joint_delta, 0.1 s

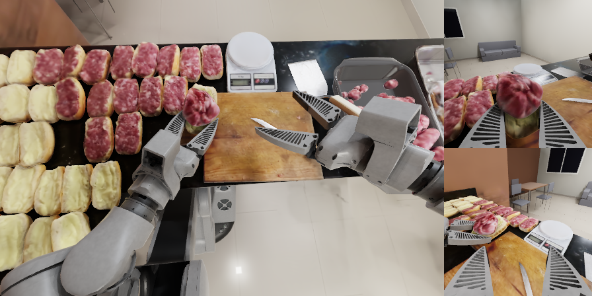R joints -128 -29 44 -134 26 -33 56, 401 -290 149, 68 57 -47, 64 -77 0, 119. L joints 95 27 51 -135 -21 36 37, 429 -112 85, 83 -42 -38, -46 -89 -2, 70. Camera 230 -134 494, 27 -6 -96, -8 -100 4

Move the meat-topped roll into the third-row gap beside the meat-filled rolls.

R500500500500500500500501 L541546467469487472499497
